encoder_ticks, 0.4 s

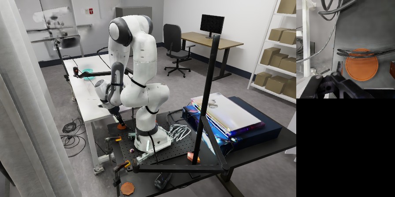R joints -94 0 31 -170 -47 155 -23, 241 99 44, 3 -33 -95, -99 -10 0, 79. Camera -766 255 836, 81 -28 -51, -33 -94 0
980,2048,2403,118,1516,3816,1787,79

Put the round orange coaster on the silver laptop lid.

940,2099,2369,126,1378,3871,1840,79
